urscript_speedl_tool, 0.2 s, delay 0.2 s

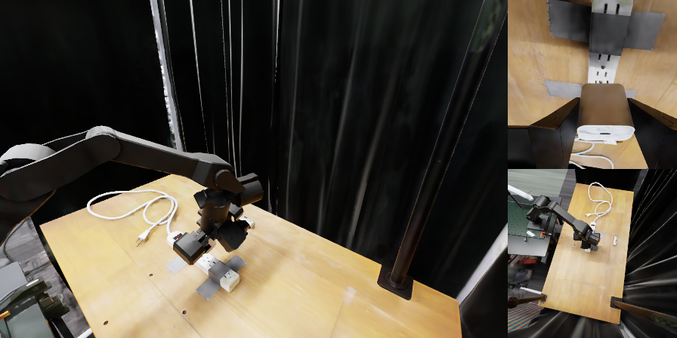R -116 410 415, -23 93 28, -56 11 -82, 38. Camera 524, 0 43 90, 100 -1 0

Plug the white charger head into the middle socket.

speedl(in_tool([0.006, -0.011, 0.050, -0.08, -0.06, 0.04]), a=5)
rq_move(177)
